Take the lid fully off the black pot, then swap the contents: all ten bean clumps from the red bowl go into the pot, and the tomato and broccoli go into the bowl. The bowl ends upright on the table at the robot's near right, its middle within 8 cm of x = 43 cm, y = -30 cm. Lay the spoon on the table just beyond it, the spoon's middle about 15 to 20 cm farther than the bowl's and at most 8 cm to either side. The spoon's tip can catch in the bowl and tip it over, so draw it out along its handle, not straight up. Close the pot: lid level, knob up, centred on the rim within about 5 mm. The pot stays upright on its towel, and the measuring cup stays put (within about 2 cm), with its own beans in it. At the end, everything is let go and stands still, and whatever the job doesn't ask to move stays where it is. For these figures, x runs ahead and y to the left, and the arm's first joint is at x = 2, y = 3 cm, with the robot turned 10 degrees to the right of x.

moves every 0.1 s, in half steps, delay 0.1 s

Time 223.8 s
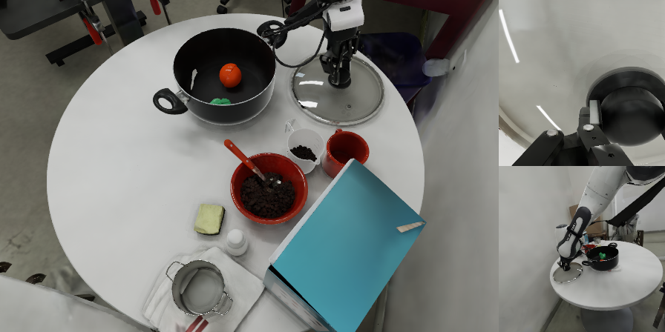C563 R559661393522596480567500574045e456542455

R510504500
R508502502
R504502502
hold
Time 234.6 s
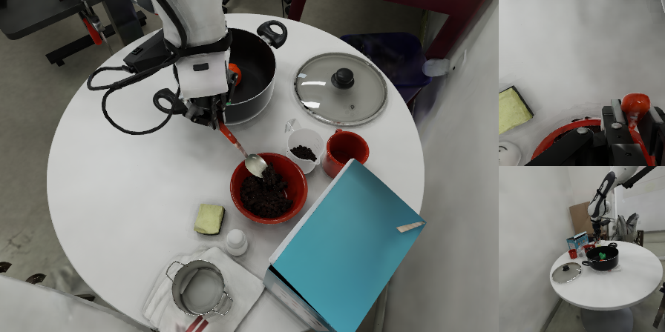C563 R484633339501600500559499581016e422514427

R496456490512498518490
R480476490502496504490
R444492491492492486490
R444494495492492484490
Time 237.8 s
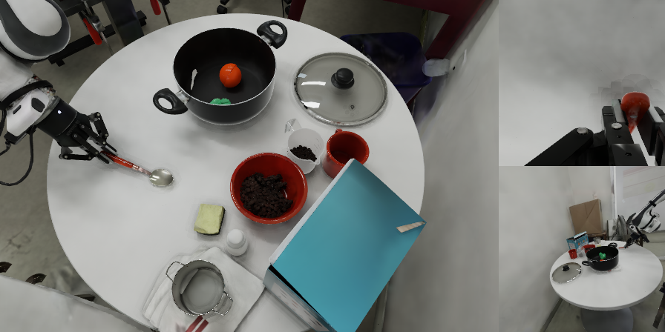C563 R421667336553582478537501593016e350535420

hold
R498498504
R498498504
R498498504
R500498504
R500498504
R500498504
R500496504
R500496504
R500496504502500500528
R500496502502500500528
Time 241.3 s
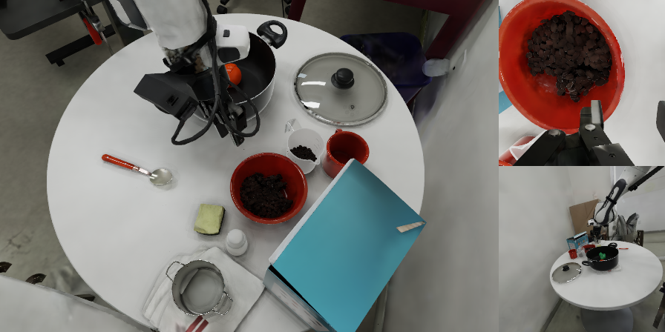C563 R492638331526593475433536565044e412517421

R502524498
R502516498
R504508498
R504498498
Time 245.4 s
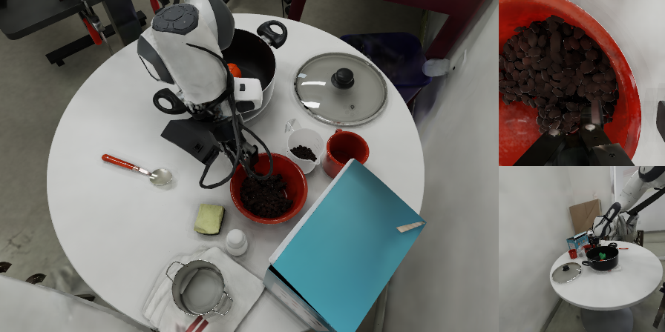C563 R498661326527593475432537563044e417544419

R500498504
R500498504
hold
hold
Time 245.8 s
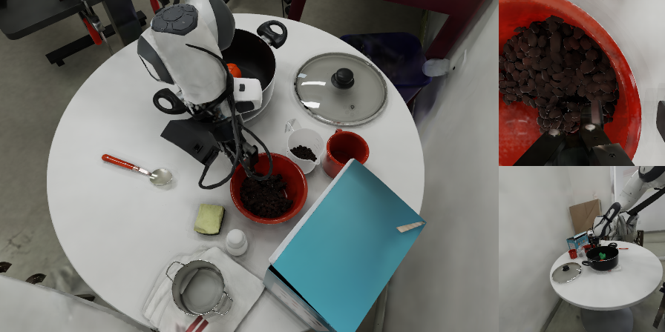C563 R498661326527593475432537564044e417544419

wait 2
R498498502500500502460
R498498502500500502460
R498498502500500500460
R500496502500500500470
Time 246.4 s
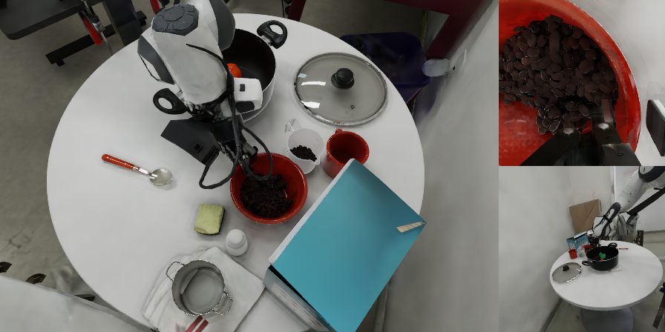C563 R498662326527593475432537563024e418544419

R500496502500500500481
R498496502500500500491
R498498502500500500495
R498498502500500500495
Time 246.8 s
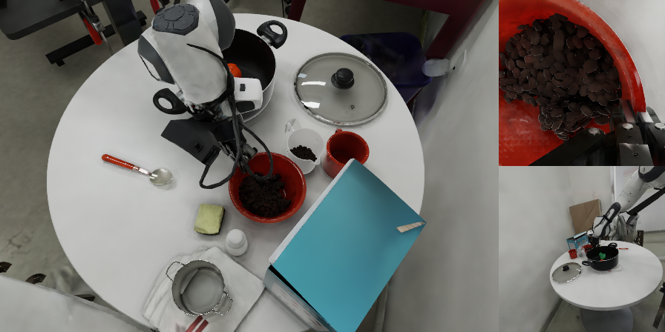C563 R498662326527593475432537563004e418544419

R500498502500500500495
hold
hold
hold
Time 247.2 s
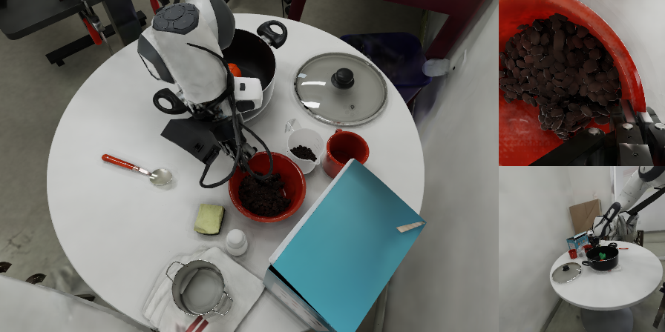C563 R498662327527593475432536563004e418543419

hold
R500498498
hold
R500498498
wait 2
R500498498
R500488500
R498476500
R496450502
R492426506
R488398514500506500495
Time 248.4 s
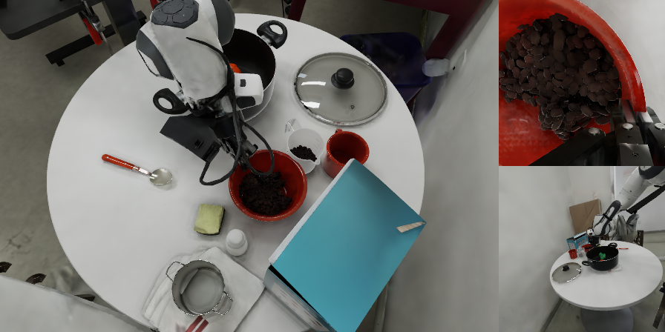C563 R498658326527593475431537563004e417540419

R483380522502508500495
R481366538502516500495
R477360551502522500495
R480374582504540502495
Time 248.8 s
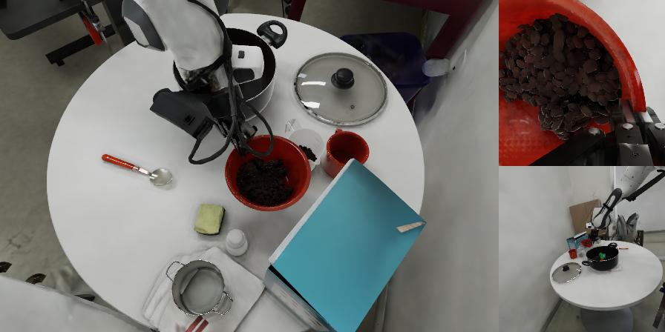C563 R498641327526593473435537566004e416525421

R485388608504554502495
R499416634506570504495
R510436650506578502495
R518452648506584500495
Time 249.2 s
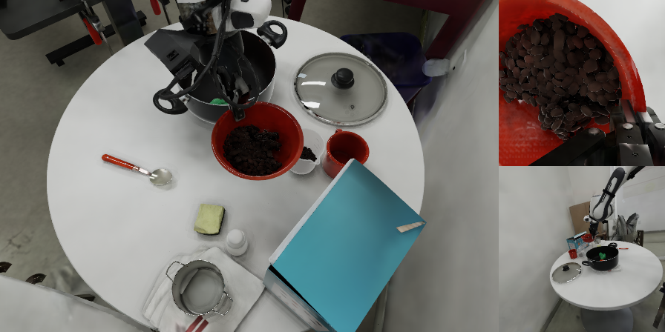C563 R496626340516594470455535582004e420505431

R521462643508588500495
R519472628510588500495
R519478616512588500495
R522482605514588500495
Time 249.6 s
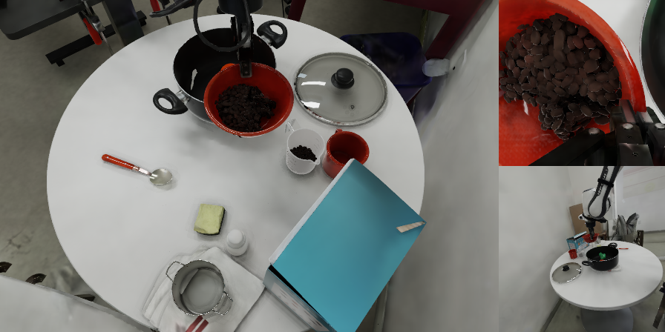C563 R499621360503595469496531595004e430493447

R524486597514586498495
R526490589516586496495
R526492583516584494495
R524494575516584492495
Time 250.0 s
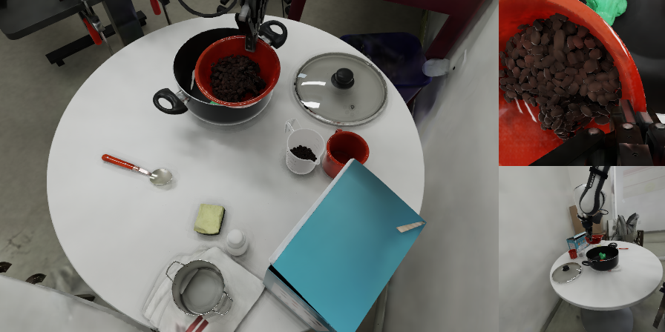C563 R501619375493597479540522589004e434489456

R524492571516584490495
R524492567516582486495
R524492567516582486495
R519492562516576486495
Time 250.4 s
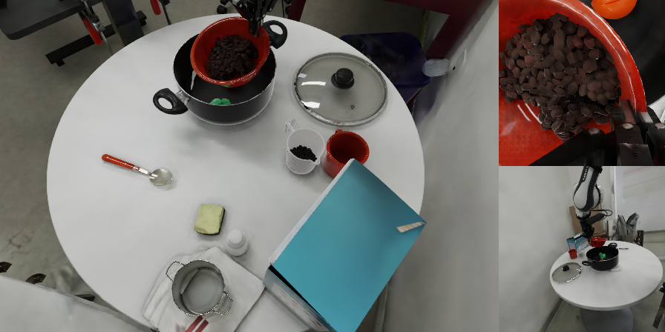C563 R503618385494599491576511564004e434488459

R517492560514568488495
R513492550512552490495
R513494542508538492495
R513494530506522496495
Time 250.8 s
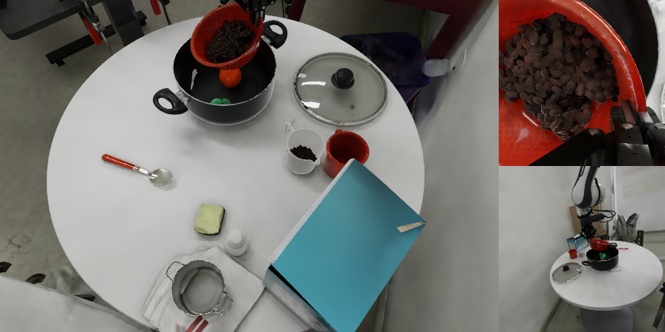C563 R504618392499600499594501534004e433486460

R516496520502510498495
R518498514
R520500512
R520500510
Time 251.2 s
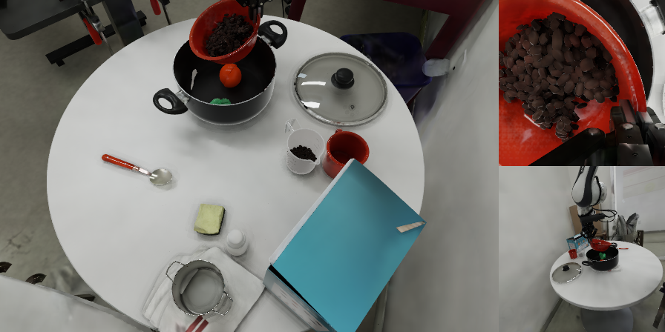C563 R503617394500600501596500527004e432485461

R522500511
R520500508
R516500504
R510500498
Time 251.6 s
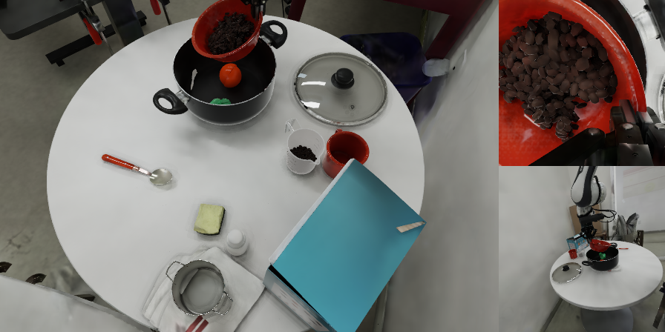C563 R505617396500600501596500527004e433485462

R506500494
R504502494
R502504494
R500504496
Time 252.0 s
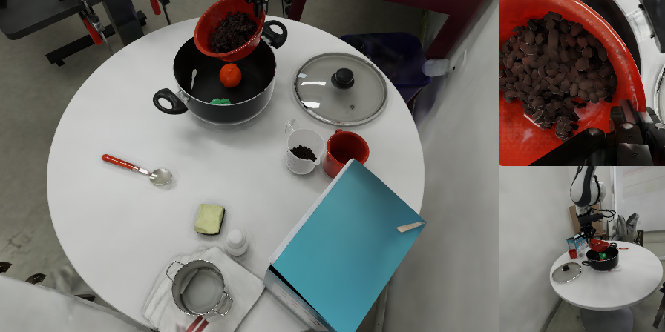C563 R506616396500600500596500528004e433485462

R500506496
R500506496
R500506496
R500504498
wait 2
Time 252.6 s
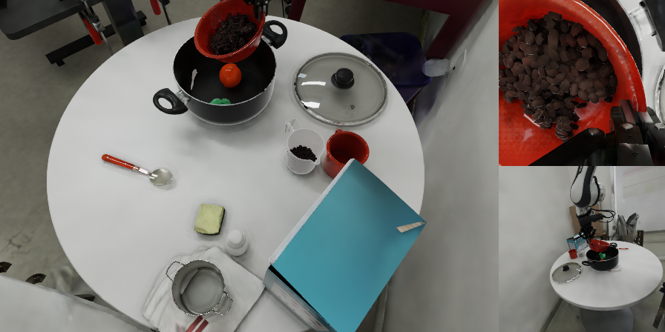C563 R506617395500600500596500527004e433485461

hold
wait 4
R492512500502500490495
R488524498506500482495
R478538495511500464495
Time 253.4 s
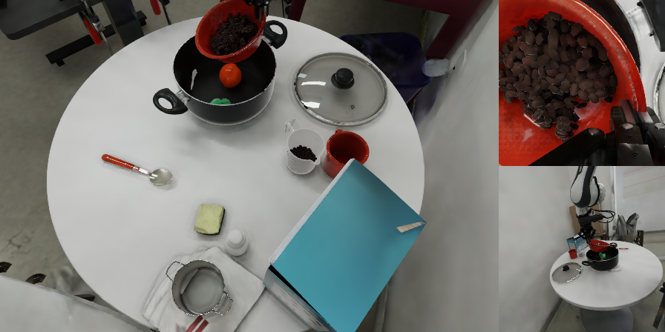C563 R506618395502600501596498527004e432485460

R466546491513498450495
R452530487513498440495
R442508485513498438495
R436486484511498438495
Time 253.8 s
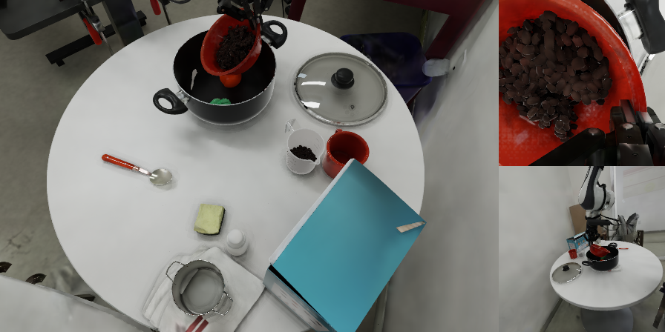C563 R503624394531594512591467524004e422485450

R434472486511498438495
R432470488509498440495
R430476492509498444495
R438486499509496450495
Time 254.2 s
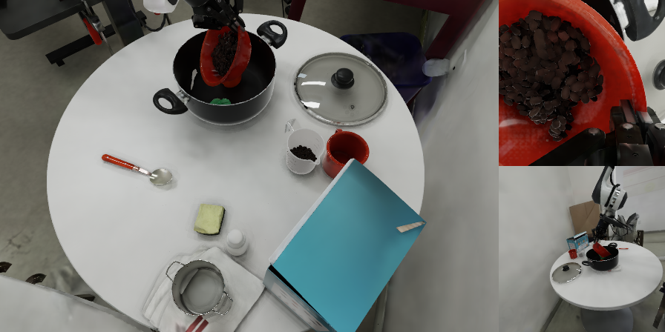C563 R495620390556581517579441520004e406485440

R446496503509496454495
R454502505509498456495
R458506505509498458495
R458502505509498458495
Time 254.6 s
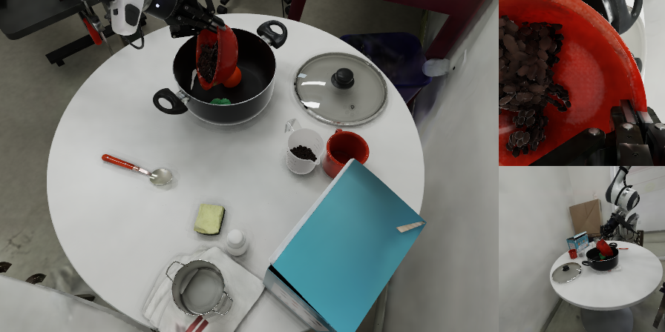C563 R486618387574564522562423517004e392487434

R456496501511500458495
R456484497511500458495
R458474491509502458495
R456470489509502456495
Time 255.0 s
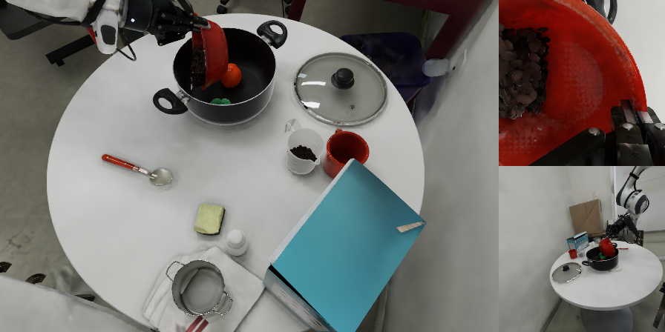C563 R477615387586544526543410511004e380492429

R456470489509502456495
R458478493509500460495
R460486495509500466495
R474500501507498478495
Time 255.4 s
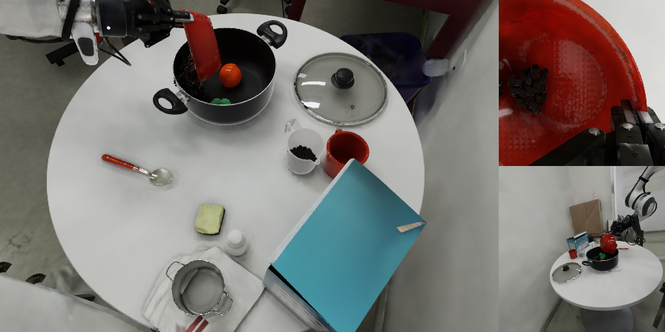C563 R471610384593526526525403506004e372496427

R488510508502496488495
R498514512500496494495
R502514516
R502514518
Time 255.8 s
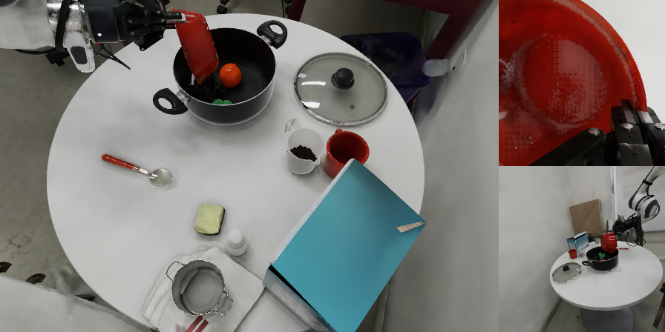C563 R469608382595518526518402504004e368500426

R500514516
R500514516
R500512512
R500508508
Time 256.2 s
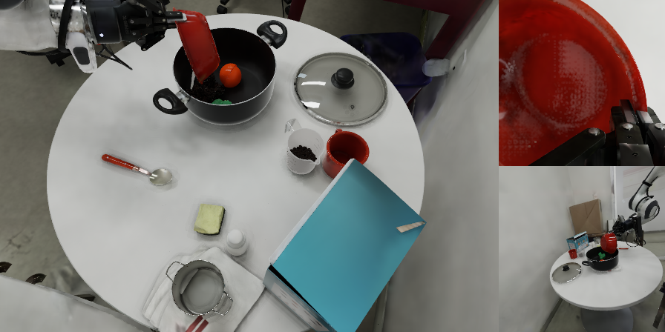C563 R469609384595518527517402505004e368500425

R498504504
hold
hold
hold
